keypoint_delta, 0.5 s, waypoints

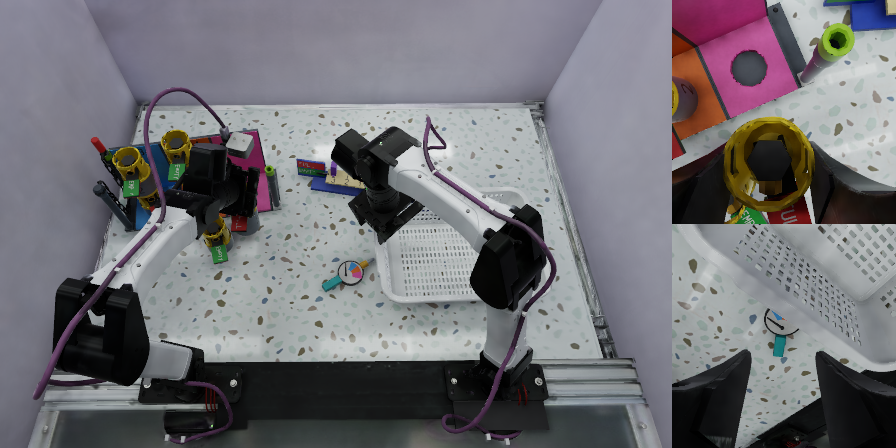R 81 811 443, 18 97 15, 64 0 -77, 51. L -203 827 526, 18 70 70, 97 -1 -24, 56. Camera 967, 0 87 49, 100 0 0

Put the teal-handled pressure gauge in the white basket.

R445540459516495507507496512 L489490552477479528501479511
